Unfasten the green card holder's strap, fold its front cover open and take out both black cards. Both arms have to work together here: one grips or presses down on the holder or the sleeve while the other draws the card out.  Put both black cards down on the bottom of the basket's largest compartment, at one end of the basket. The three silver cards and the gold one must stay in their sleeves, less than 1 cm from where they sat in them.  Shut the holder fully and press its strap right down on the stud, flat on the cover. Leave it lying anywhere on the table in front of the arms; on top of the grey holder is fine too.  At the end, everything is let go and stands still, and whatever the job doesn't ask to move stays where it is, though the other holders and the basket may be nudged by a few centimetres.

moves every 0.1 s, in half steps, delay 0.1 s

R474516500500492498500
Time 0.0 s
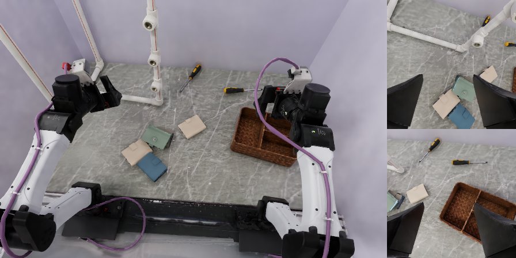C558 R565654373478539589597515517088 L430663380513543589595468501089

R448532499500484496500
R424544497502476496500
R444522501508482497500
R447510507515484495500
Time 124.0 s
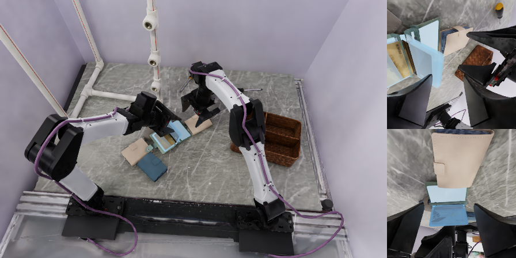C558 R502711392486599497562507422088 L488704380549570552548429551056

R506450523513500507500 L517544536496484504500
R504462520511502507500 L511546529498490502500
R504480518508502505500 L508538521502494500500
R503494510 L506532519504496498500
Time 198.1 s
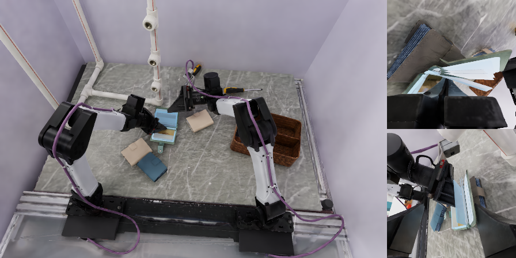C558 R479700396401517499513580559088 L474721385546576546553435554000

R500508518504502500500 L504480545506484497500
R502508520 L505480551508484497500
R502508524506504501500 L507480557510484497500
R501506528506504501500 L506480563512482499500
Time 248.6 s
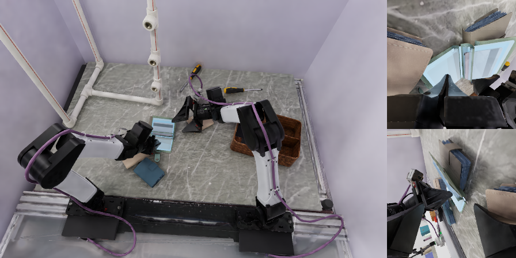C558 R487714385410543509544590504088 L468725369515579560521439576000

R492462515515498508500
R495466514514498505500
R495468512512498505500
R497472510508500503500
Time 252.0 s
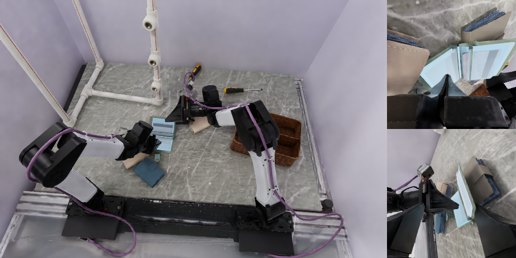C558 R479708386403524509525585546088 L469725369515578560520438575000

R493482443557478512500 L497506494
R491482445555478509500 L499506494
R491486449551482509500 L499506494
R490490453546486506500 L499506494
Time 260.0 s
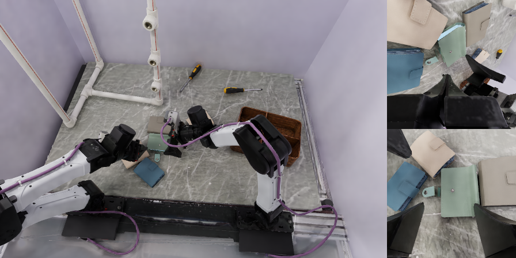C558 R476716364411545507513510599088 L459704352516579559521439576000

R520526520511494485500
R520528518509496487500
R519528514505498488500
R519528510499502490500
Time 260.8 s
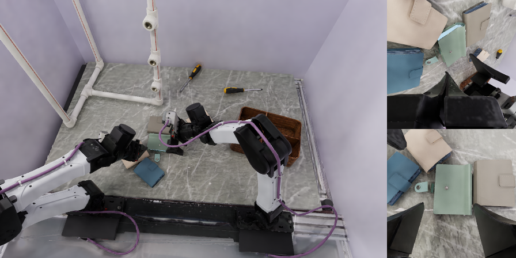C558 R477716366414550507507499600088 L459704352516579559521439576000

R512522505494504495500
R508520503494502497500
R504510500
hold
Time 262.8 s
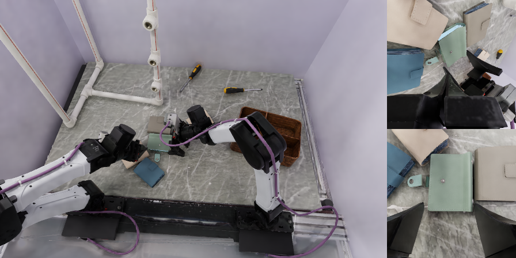C558 R479722368415552506509502600088 L459705352516579559521439576000

R496522502
R496522500
R498516500
R498512498502502500490
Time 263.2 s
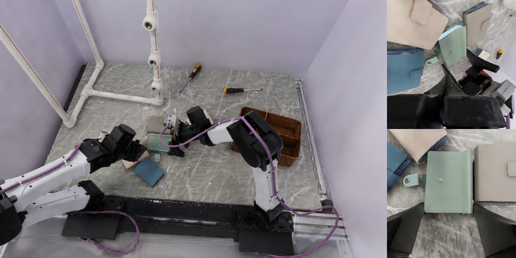C558 R478725368415552506509502600088 L459705352516579559521439576000

R498508498502502500490
R500508496500502500493
R500510496
R503510494
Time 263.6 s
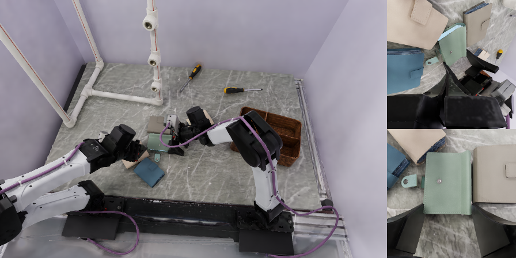C558 R478725369414551507509501600078 L459705352516579559521439576000

R503512494
R505512494498502498492
R505512494498502498492
R506510497498502498494
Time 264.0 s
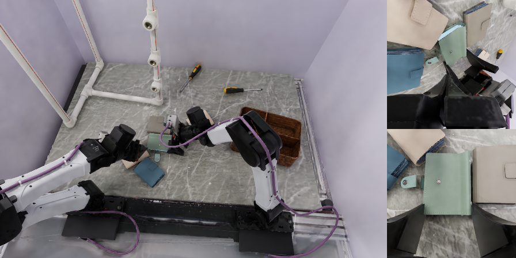C558 R478725369414550508509501600076 L459705352516579559521439576000

R506508499
R506508499
R504508496
R504508496498500496507
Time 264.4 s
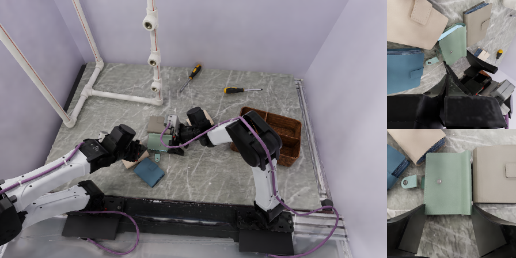C558 R478725369414550508509501600074 L459705352516579559521439576000

R506508499
R506508499
R504508498
R504508496
R504508496
R504506496
R504506496
R504506496
R504506496
R502506496
R502506496
R502506496
R502504498
R502504498
R502504498
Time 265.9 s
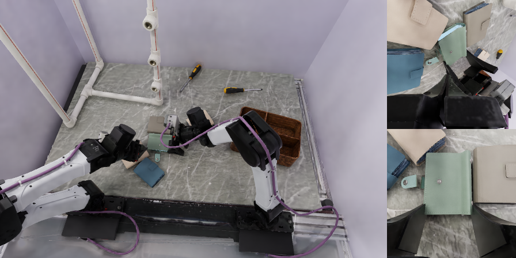C558 R478725369414550508509500600074 L459705352516579559521439576000

R502504498
R502504498
R502504498
R502504498
R502504498
R502504498
R502504498
R519502494
R535502491500504500500
R550502485
R564502480498506500500
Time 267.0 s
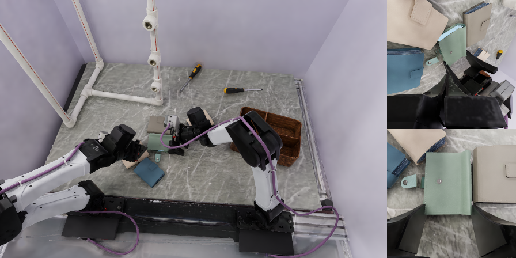C558 R479725368414550508509500600074 L459705352516579559521439576000

R572500481496514500500 L515502489500508500514
R572500479498520500500 L532506481502516500509
R575498477498526500500 L547508472502522500514
R573498477498532500500 L557508469502526498500
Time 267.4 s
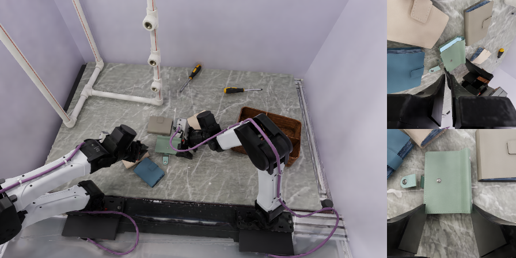C558 R487725365414551511512500599074 L459705351517579559522439576011

R570498479500540502500 L557506473504526498511
R568498478500548502500 L555504475504526496508
R564498478500554502500 L557504473506526497513
R562498480500554502500 L557504471506528497508
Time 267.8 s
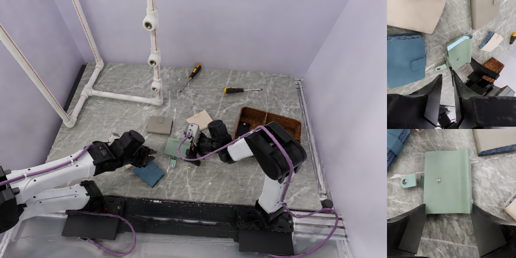C558 R499725360418551525529500596074 L468707346525579555534439572022

R545498488500544502500 L544500478504522498506
R528498499500530502500 L540500482504520498508
R512498503500518502500 L538498484504518498508
R510500503500512502500 L542498480504522496506
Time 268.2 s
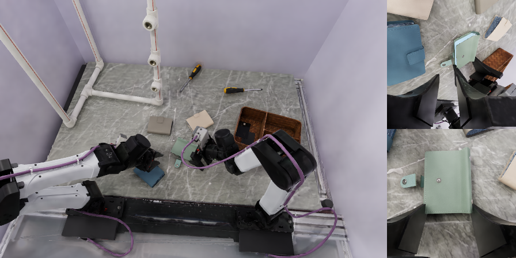C558 R505725358423551539545500589074 L473709343530579554540439568033

R510500503500512502500 L534494483504518496500
R510500503498510502500 L531492487504516496508
R510500503498510502500 L530494483502516496508
R508500503498508502500 L530498481502516496505
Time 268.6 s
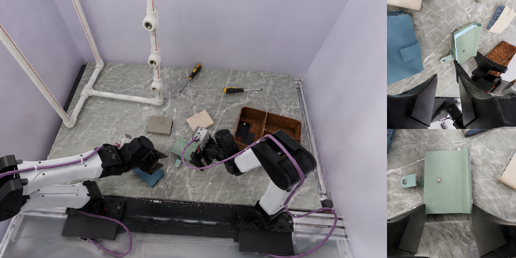C558 R505725358424551540546500589074 L476709341533578553543438565038

R506500501498506500500 L530496481502516496500
R504500498 L532496481500516496500
R504500498 L530498481500516498500
R504500498 L524496484500514498500
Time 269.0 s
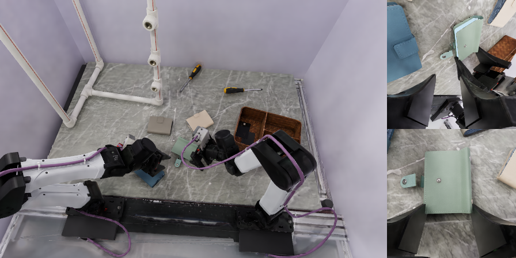C558 R505725358424551541547500588074 L479710340536578552546437562044

R506500499 L521492488500512496500
R504500498 L519488490501510494500
L517488490501508494500
L515490491500508496500
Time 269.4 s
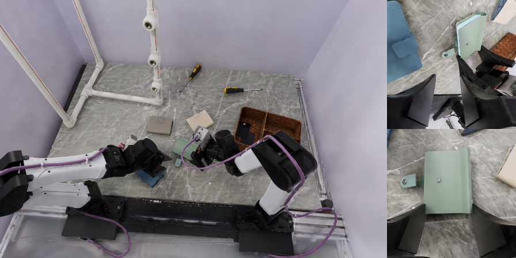C558 R506725358425551542549500587074 L480710339536578551548437562044

L515490491500508496500
L513492491500506496500
L511492493
L508492497
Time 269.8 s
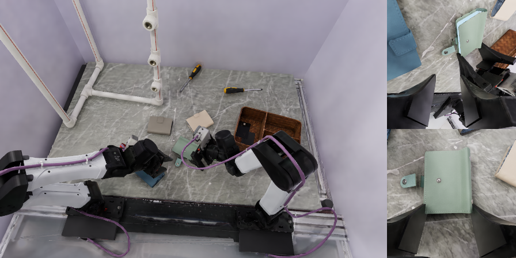C558 R506725358425551542549500587074 L481710338538578550549437561044

L504494500
L502494502
L502494502
L502494502
L502494502
L502494502
L502494502
L502494502
L502494502
L502496502
hold
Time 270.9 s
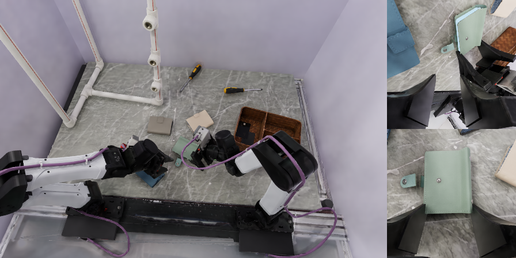C558 R506725358426551543550500587074 L482709338540577550549437560044

hold
hold
hold
R500500500500500502514
R500500500500500502505
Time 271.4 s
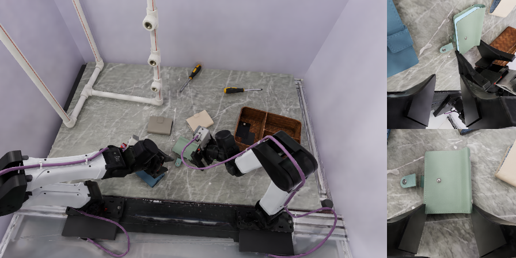C558 R506725358426551543550500587074 L482709338540577550549436560044

hold
R500500504500502500495
hold
hold
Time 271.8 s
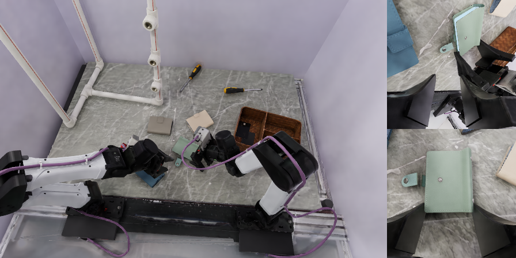C558 R506725358425551542549500587079 L482709338540577550549436560044

hold
R498500502500500500508
R498500502500500500508
R498500502500500500506
hold
R500500504
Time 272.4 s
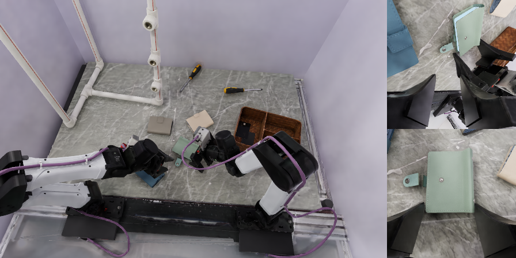C558 R506725357425551541549501587086 L482709338540577550548436560044

R500500504
R502484502502500504500
R504466502501500510500
R504454500499498514500
R506442503500500518500
R495442508502498522477
R485444515506498525477
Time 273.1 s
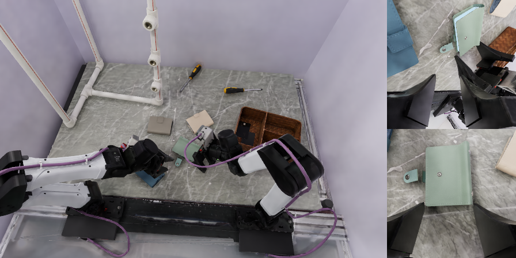C558 R509725356426554541552507585083 L482709338540577550548436560044

R476444522509498527465
R471444525511496529481
R471442529513498529468
R471440533515498530481
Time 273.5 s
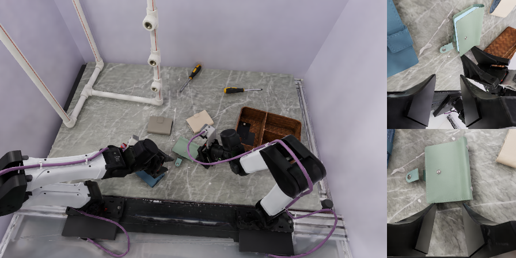C558 R510725356425553540555516582043 L482709338540577550548436560044

R469442533515498530470
R467440535517498530483
R466444537517496530484
R466446539517496530500
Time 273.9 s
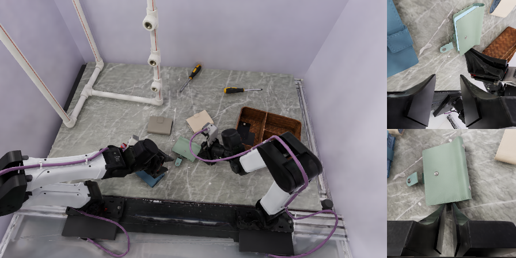C558 R509725356424552540557522579010 L482709338540577550548436560044

R468454539520496526492
R470458537522496522500
R473460534522494518500
R477466532523494514500
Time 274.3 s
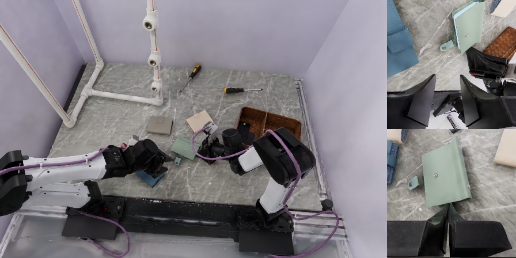C558 R508725358422547540557529577000 L482709338540577550549436560044

R481472530521494512500
R483478529521494510500
R485480527519496508500
R488478525520496506500
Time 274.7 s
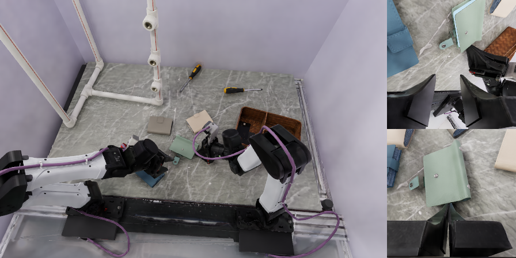C558 R506725359419542540555530578000 L482709338540577550549436560044

R490480521518496504500
R492480521516496504500
R492480521516496504500
R492480521516498504500
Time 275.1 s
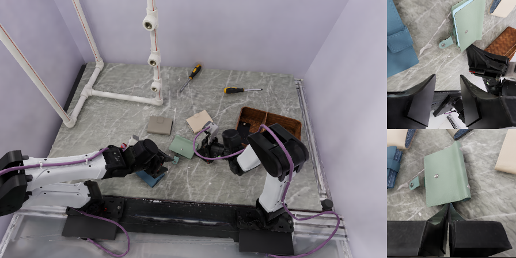C558 R506725359418541540554530579000 L482709338540577550549436560044

R492480521516498504500
R492480521516498502500
R492480519516498502500
R492480519516498502500
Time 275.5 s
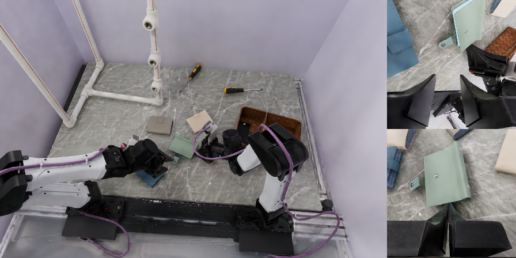C558 R506725359418541540554530579000 L482709338540577550549436560044

R492480521516498502500
R494480522516498502500
R494480522516498502500
R494480522516498502500
R503478514522492498500
R511478507527486495500
R514466505529484491500
R513456507529484487500
R505444511529484487500
R492432519533484489500
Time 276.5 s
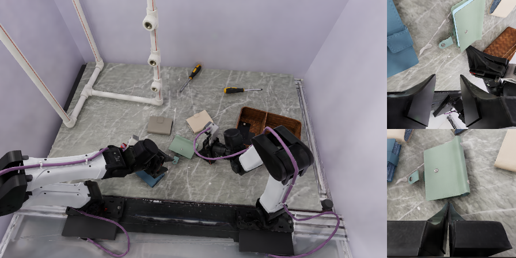C558 R508725358419545538553526581000 L482709338540577550549436560044

R474432536535486493500
R461432551538486500500
R452430560540488504500
R450432558539488508500
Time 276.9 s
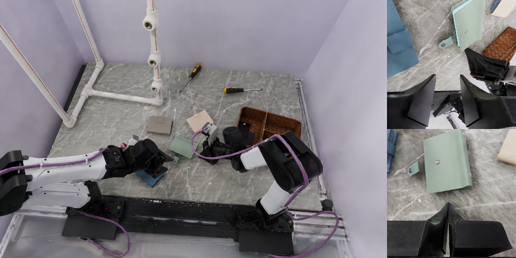C558 R510725357423553535553523582000 L482709338540577550549436560044

R450434556537488508500
R450436556537488510500
R450432558539488512500
R450432558539490512500
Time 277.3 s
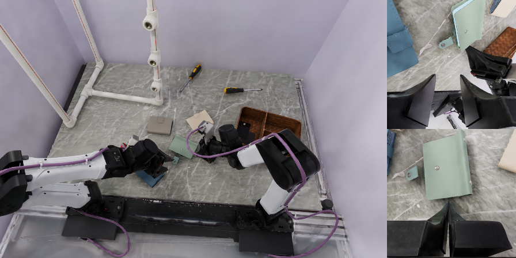C558 R507725358424554535552521583000 L482709338540577550549436560044

R453430554539490512500
R457430550537490514500
R461430549537490514500
R463430547537490514500
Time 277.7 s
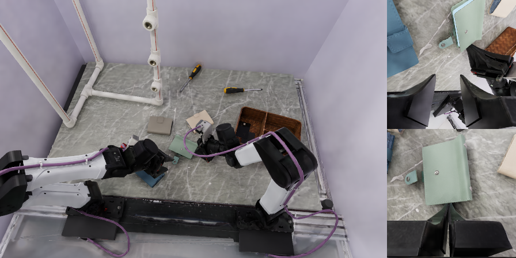C558 R506726359424555535552519583000 L482709338540577550549436560044

R463430547537490514500
R463430547537490514500
R466434545535490513500
R472442536529492513500
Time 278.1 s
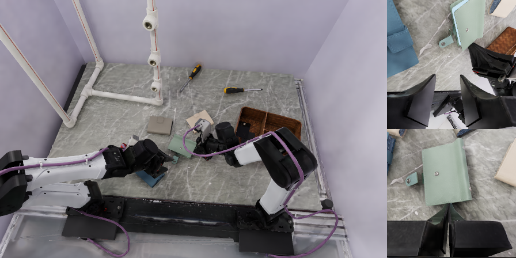C558 R504724361423553536550516585000 L482709338540577550549436560044

R477452526523494512500
R482462516517496512500
R487470509511498509500
R493478505507498507500
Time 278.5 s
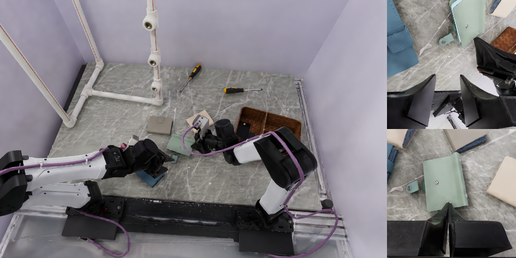C558 R502719365421547539548510587000 L482709338540577550549436560044

R498488502
hold
R502506498
R504508496
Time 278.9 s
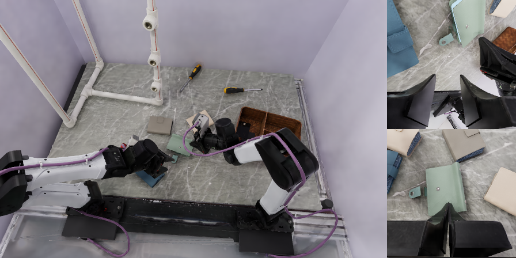C558 R501716366419543539547508588000 L482709338540577550549436560044

R504508498
R504508498
R504508498
R504508498
R504508498
R504508498
R504508496
R494512501498492498500 L503508508
R483518504500484496500 L507516515
R477524506502478496500 L512522521
R475526508504478496500 L516520526
